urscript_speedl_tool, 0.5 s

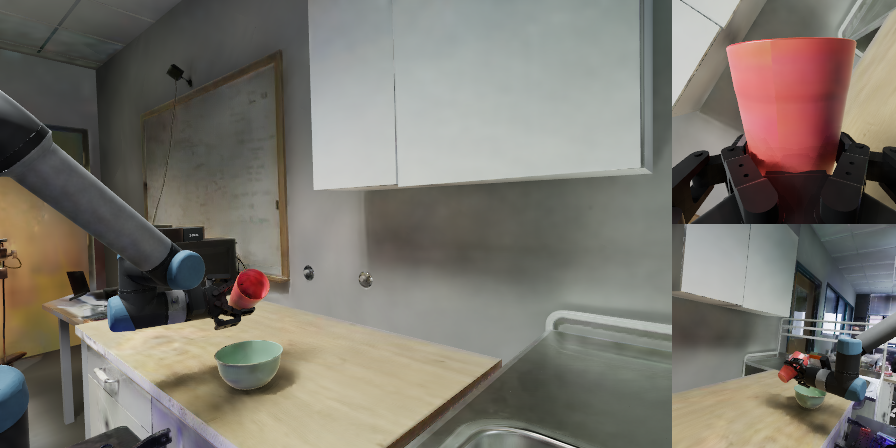R -234 216 972, 81 2 59, 32 82 -47, 63. Camera 386, 0 4 100, 100 2 0

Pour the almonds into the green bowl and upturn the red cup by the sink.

speedl(in_tool([0.001, -0.001, -0.035, -0.03, 0.05, 0.11]), a=5)
rq_move(186)
